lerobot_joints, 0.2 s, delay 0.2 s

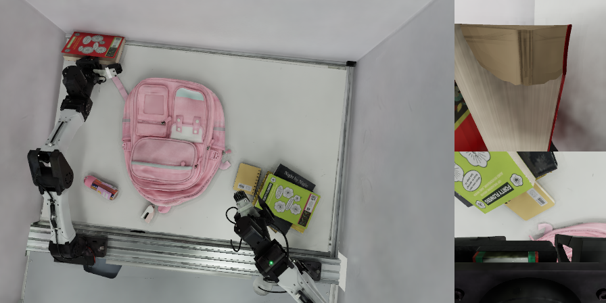R joints 48 69 51 -41 16 7, 233 -208 156, 53 18 -83, -56 81 -18, 66. L joints 2 156 119 12 0 90, 714 421 41, 91 2 -42, -42 0 -91, 19. Camera 357 -126 1174, 4 1 -100, 10 -99 -1
{"right_j1.pos": 48.5, "right_j2.pos": 68.9, "right_j3.pos": 50.6, "right_j4.pos": -41.1, "right_j5.pos": 16.3, "right_j6.pos": 6.7, "right_grip.pos": 69, "left_j1.pos": 1.7, "left_j2.pos": 155.8, "left_j3.pos": 119.3, "left_j4.pos": 12.1, "left_j5.pos": 0.3, "left_j6.pos": 90.4, "left_grip.pos": 20}

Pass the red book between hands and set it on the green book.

{"right_j1.pos": 43.9, "right_j2.pos": 71.6, "right_j3.pos": 51.5, "right_j4.pos": -27.4, "right_j5.pos": 1.3, "right_j6.pos": 17.9, "right_grip.pos": 69, "left_j1.pos": 1.4, "left_j2.pos": 142.8, "left_j3.pos": 106.0, "left_j4.pos": 12.8, "left_j5.pos": 1.6, "left_j6.pos": 90.5, "left_grip.pos": 0}
